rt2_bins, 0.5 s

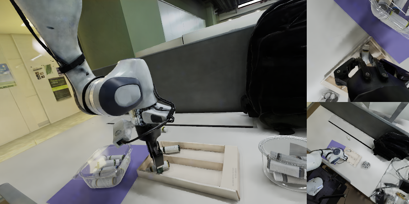R 492 -79 19, 0 0 -100, 72 69 0, 25. Camera 154 -334 341, 82 52 -24, 48 -85 -22

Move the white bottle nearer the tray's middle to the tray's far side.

0 132 123 156 128 128 109 254
